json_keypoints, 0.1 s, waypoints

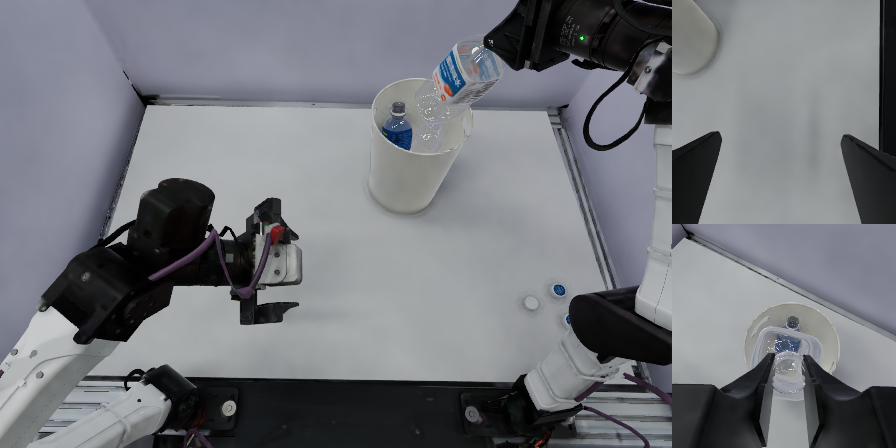R 422 -174 476, 81 49 -32, 51 -86 -1, 22. L 176 94 269, 19 -84 -51, -97 -8 -23, 93. Camera -27 29 799, 47 0 -88, 2 -100 1
{"right": {"points": [324.2, -233.0, 514.5, 411.0, -156.2, 476.5, 432.6, -192.7, 476.0]}, "left": {"points": [152.9, 194.2, 330.8, 120.7, 89.4, 256.1, 230.3, 98.0, 282.3]}}

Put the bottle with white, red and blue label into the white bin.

{"right": {"points": [326.7, -232.2, 510.0, 419.0, -166.1, 469.7, 429.2, -183.4, 469.6]}, "left": {"points": [153.6, 194.1, 330.0, 120.9, 89.3, 255.5, 230.7, 97.5, 281.9]}}
